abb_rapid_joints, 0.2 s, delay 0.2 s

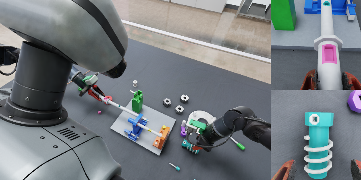R joints 21 121 -64 -6 -68 -29, 359 -286 60, -8 26 -96, 99 -8 -10, 45. L joints -9 117 -66 -40 33 81, 333 182 97, -1 -87 -49, -100 0 2, 20. Camera 4 -197 696, 57 33 -76, 50 -87 0
T_ROB_R: MoveAbsJ [21.0,120.7,-63.9,-6.1,-68.4,-29.0], vmax, fine, tool0;
T_ROB_R: g_MoveTo 45.1;
T_ROB_L: MoveAbsJ [-9.5,116.6,-66.4,-40.3,33.0,81.2], vmax, fine, tool0;
T_ROB_L: g_MoveTo 19.8;

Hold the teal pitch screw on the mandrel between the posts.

T_ROB_R: MoveAbsJ [16.2,123.0,-66.0,-9.8,-65.6,-29.2], vmax, fine, tool0;
T_ROB_R: g_MoveTo 46.4;
T_ROB_L: g_MoveTo 0.0;
